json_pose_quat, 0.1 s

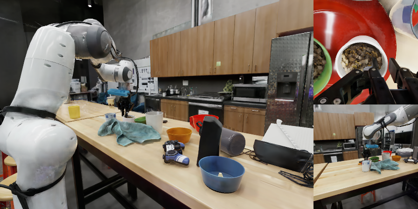R 600 248 77, -2 11 -99, -10 99 11, 24. Camera -168 -470 295, 84 51 -15, 52 -86 -4
{"arm": {"position": [0.600, 0.248, 0.077], "rotation": [0.005, 0.049, -0.997, -0.054], "gripper": 0.024}}

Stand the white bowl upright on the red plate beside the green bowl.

{"arm": {"position": [0.598, 0.249, 0.112], "rotation": [0.007, 0.048, -0.997, -0.051], "gripper": 0.064}}
